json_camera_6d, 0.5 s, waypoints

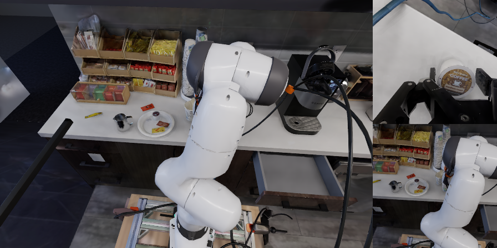R 169 56 1053, 1 67 74, -92 30 -26, 62. Camera 852, 0 -67 -74
{"arm": {"position": [0.169, 0.056, 1.053], "rotation": [0.396, 0.679, -0.618, -0.918, 0.298, -0.261], "gripper": 0.062}}

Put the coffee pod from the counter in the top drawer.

{"arm": {"position": [0.169, 0.054, 1.056], "rotation": [0.393, 0.682, -0.617, -0.919, 0.294, -0.261], "gripper": 0.004}}
